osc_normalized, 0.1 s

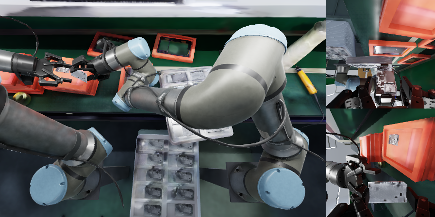R 419 364 181, -8 90 -43, 3 -43 -90, 73. L 418 398 190, 8 -87 -49, 100 9 0, 63. Camera 64 5 751, 34 1 -94, 1 -100 0

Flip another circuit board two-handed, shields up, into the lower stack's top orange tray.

[0.000, 0.000, 0.000, 0.000, 0.000, 0.000, -0.43, 0.000, -0.011, -0.006, 0.000, 0.000, 0.000, -0.41]
